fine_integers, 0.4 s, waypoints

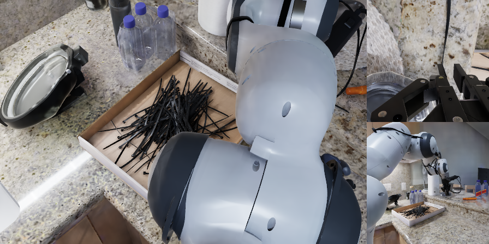R 784 106 169, 18 -5 -98, -97 18 -19, 18. Camera 98 12 861, 49 28 -82, 50 -86 0
78450,10593,16863,-19248,23296,-2287,1790

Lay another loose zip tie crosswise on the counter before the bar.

69580,25758,15431,-18687,24479,-1157,1713
